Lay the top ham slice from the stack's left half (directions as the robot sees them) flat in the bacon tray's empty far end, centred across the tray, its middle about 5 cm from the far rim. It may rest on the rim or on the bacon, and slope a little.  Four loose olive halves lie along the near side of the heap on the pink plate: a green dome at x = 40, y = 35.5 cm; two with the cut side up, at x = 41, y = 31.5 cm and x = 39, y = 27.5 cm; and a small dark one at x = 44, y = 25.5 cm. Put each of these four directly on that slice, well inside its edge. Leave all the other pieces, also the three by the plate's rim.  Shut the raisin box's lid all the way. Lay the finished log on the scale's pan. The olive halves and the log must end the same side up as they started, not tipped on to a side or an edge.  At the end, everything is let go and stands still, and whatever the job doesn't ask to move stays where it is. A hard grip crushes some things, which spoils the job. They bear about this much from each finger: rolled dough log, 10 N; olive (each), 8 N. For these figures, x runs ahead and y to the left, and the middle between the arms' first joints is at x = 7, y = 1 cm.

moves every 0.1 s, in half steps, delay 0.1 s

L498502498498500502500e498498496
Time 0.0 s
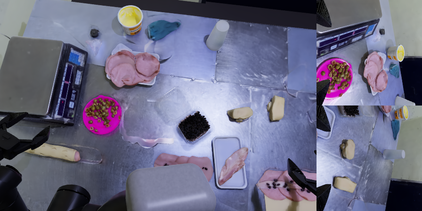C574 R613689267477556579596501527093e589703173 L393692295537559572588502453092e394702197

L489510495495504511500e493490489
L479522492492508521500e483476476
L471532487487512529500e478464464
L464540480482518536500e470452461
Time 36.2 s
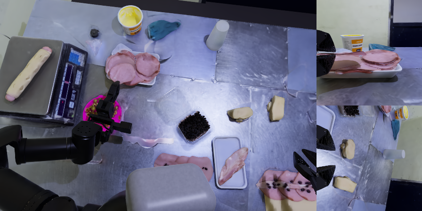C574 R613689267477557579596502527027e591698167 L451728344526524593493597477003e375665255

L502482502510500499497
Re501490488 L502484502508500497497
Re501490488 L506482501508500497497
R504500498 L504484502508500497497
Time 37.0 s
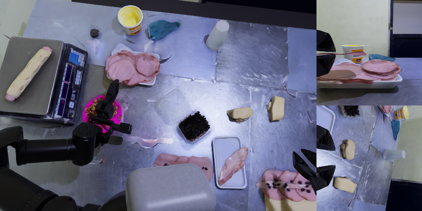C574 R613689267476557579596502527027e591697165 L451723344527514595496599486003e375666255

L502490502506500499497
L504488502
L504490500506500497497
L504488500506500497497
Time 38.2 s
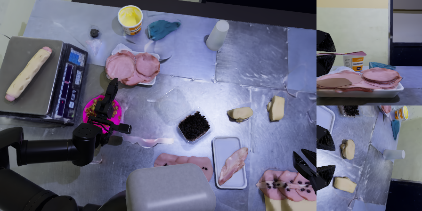C574 R613689267476557579596502527027e591695164 L451720344526506596498600494003e375667255

L504492502
Re501492492 L504494500
Re501492492 L504494500
L504494502
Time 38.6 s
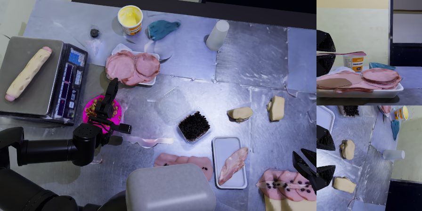C574 R612689267476556579596502528027e591695163 L451720344526506596498600494003e375667255

L504494502
L502494502
L502496500
hold
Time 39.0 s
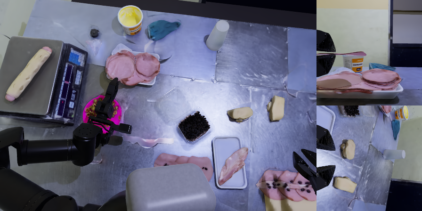C574 R613689267476557579596502527027e591694163 L451719344527506596498600495003e375667255

hold
hold
hold
L508500495502502500497e502502502
L524504477502506500497e505502506
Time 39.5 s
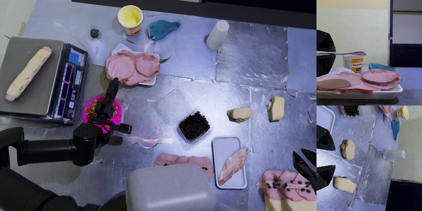C574 R613689267476557579596502527027e591694163 L451719344527505596498600495003e376667255

L543514451502512498497e507504513
L561516429502518498497e512502517
L567520413500522498497e514502523
L568516401500526498497e515498525
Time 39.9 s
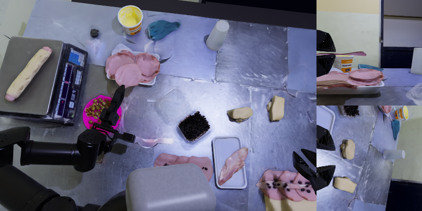C574 R613689267477557579596502527027e591694163 L460720334535502593500600498003e377668258

L559514393500526500497e515496527
L550508394500524502497e517494526
L538506404500522500497e515494525
L526502417500520500497e512492521
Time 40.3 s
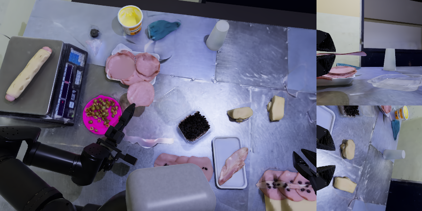C574 R613689267477557579596502527027e591694163 L472721314551500586500600500003e380667262

L514502436500514502497e510490515
L506502461500508502497e505494510
L502504484e502496504
L500502496
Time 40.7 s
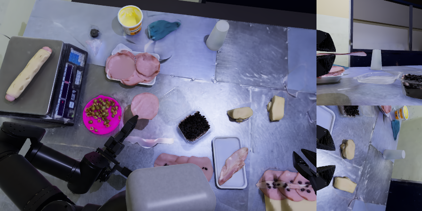C574 R613689267477557579596502527027e591694163 L474720303558499582500600501003e382666265

hold
hold
hold
R504502502e500502500
R515506509501502494500e498502502
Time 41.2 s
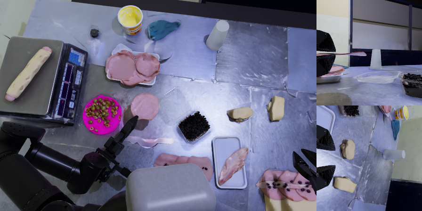C574 R613689267477557579596501527027e591694163 L474721303558499581500600501003e382666265

R528514519503506488500e496506504
R537524530502506484500e495510507
R546532538502506478500e495512509
R553536547503508472500e491514509
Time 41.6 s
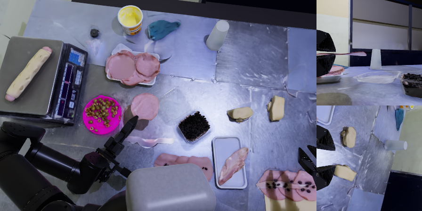C574 R621691271487557581597489523027e590695163 L474721303558500581500600501003e382666265

R552540553505506467500e487516509
R548544559504504463500e485518512
R539546564504502461500e485520514
R521544572506498457500e483522514
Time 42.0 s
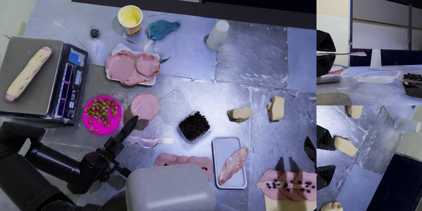C574 R634698282508554584591462516027e588698165 L474721303558500581500600501003e382666265

R500540578507494455500e479522514
R473540585509486455500e477522514
R439538593511480453500e477522514
R405538594511474453500e475522515
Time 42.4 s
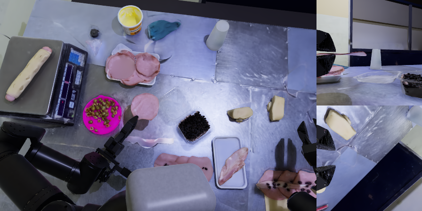C574 R635703298522542588570430516027e585702168 L474721303558500581500600501003e382666265

R363536594514466456500e475522515
R328536588518460460500e473520513
R294536573518454464500e471520511
R266538554519448468500e471518511
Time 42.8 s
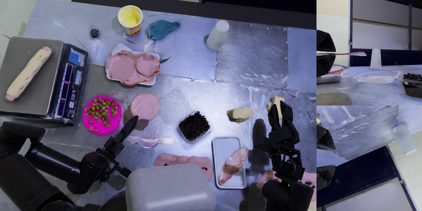C574 R607708316511524596537409519027e580706170 L474721303558500581500600501003e382666265

R246536532519444474500e473516511
R235538505520442478500e473514509
R236534479518442484500e473514507
R248532455517442490500e475512507
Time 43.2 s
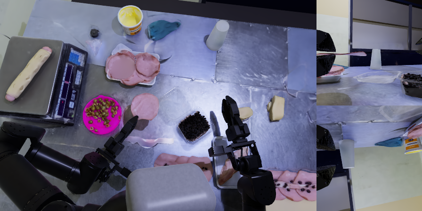C574 R556714321475510596510401513027e575709172 L474721303558500581500600501003e382666265

R266524437515446492500e479510506
R297522426512452495500e480508504
R325516423510456499500e482506504
R362514432508464501500e486506505
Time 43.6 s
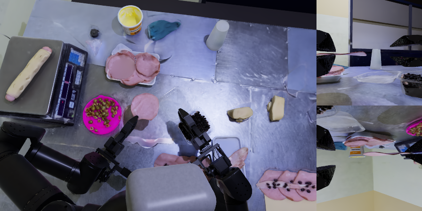C574 R512719307442503582500400504027e571711172 L474721303558500581500600501003e382666265

R402508448506474501500e490504503
R440502468502486500500e492502501
R474498487e496502500
R489496495
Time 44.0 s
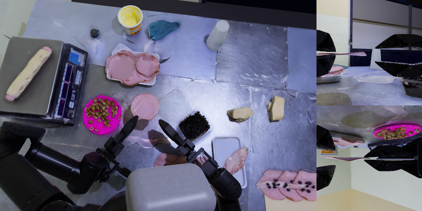C574 R496721298430501572500400501027e569711173 L474721303558500581500600501003e382666265

R494500499
R494500499
R494498499
R496498498
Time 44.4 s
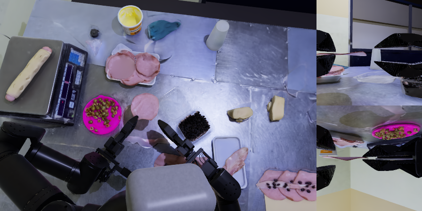C574 R495721298430501572500400501027e569711173 L474721303558500581500600501003e382666265

hold
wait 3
R491500509
R484500518
R480498522
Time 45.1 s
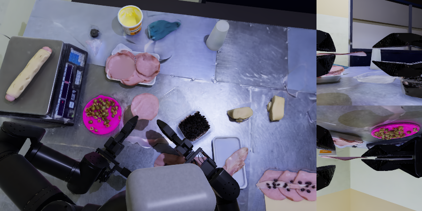C574 R494721299430501572500400501027e568712174 L474721303558500581500600501003e382666265

R487500515e518504522
R487500513e525504524
R483502510 Le493502489
R481500514 Le491504487
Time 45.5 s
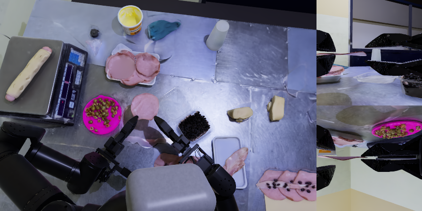C574 R491721302430501572500400501027e570713178 L475720303558499581500600501003e382666265

R486500516 L496502500
R491500511e512504519
R496500504500500500473e517500512
R498500498500498500473
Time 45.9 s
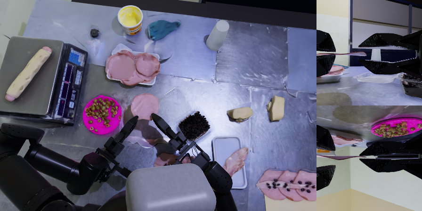C574 R488721305431501572500400501023e569714181 L474721303558500581500600501003e381666264

R500500500500498500482
hold
hold
hold
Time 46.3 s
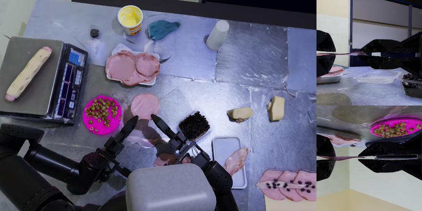C574 R488721305430501571500400501003e571714182 L474720303558499581500600501003e381666264

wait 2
L500502500500500500523
L500502500500500500523
L500500500500500500520
L502498500500500500509
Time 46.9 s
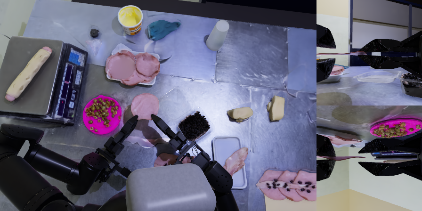C574 R488721305430501571500400501003e571714182 L474721303558500581500600501020e381667264

L500500500
L500500500
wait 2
L497500494
L493498489
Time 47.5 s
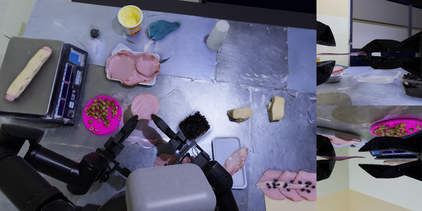C574 R488721305430501571500400501004e571714182 L474721303558499581500600501026e381667263

L491498487
L491500489
L493498491
Re515498505 L493498493
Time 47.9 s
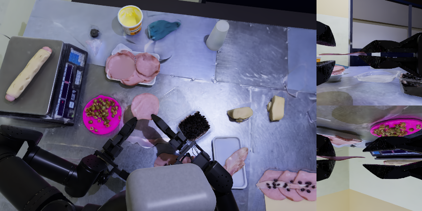C574 R488721305430501571500400501004e571714182 L473720301558500581500600501026e380666263

Re517496504 L493500495
R491498495 L495498494
R494498497 L495498494e488498485
L495498494e488498483
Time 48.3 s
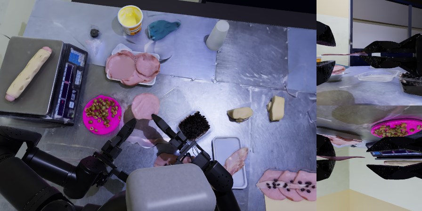C574 R489721305430501571499400501004e573714182 L472720299558499581500600501026e379666262

L493502495
L495500494
L495500494
L495500494
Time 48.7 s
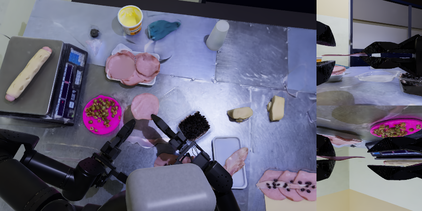C574 R488721305430501571500400501004e573714182 L471720299558500581500600501026e378666260

L498498496
Re512498503 L498498496
Re513498505 L496498496
L496498496
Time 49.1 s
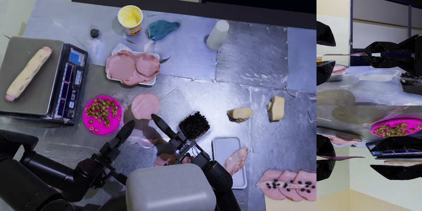C574 R488721305430501571500400501004e574714183 L471720298558500581500600500026e378666259

L496498496
L498498496
L498498496
L498498496
